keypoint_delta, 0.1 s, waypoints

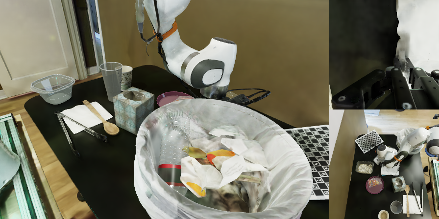R 177 480 568, 0 100 0, -78 0 -63, 9. Camera 498, 3 56 83, 100 -5 0

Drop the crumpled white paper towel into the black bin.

R489417490491501494504500504
